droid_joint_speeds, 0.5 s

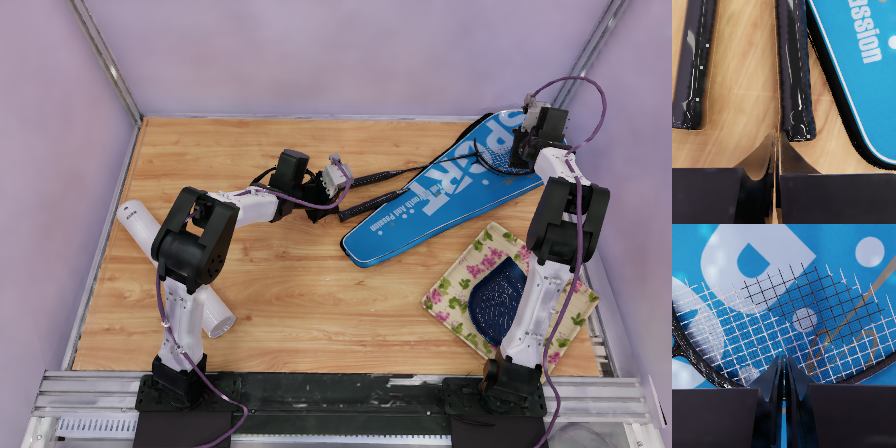R joints -15 135 105 -15 -7 -8, 582 -448 48, 71 -7 -70, -8 -100 2, 0. L joints -26 121 74 5 33 28, 430 16 39, 32 -76 -57, -92 -38 -2, 0. Camera -162 14 982, 50 0 -86, 1 -100 1

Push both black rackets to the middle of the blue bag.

[0.00, 0.00, 0.00, 0.00, 0.00, 0.00, 1.00, 0.00, 0.00, -0.01, 0.00, 0.00, 0.00, 1.00]
